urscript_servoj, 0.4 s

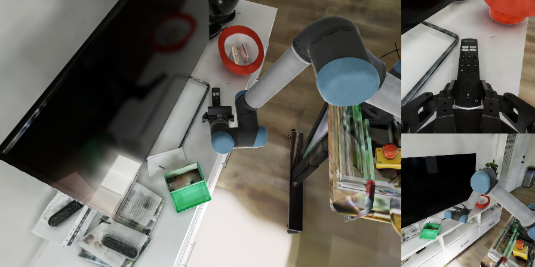R joints -175 -31 97 -155 -144 91, 624 -7 228, 7 -80 -59, -100 -8 0, 35. Camera 644 595 1215, 4 -45 -89, -100 -6 -2
servoj([-3.0491, -0.5489, 1.7005, -2.7126, -2.5102, 1.5863])
rq_move(150)

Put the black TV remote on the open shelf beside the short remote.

servoj([-3.0594, -0.7351, 1.9872, -2.9670, -2.4345, 1.3228])
rq_move(254)
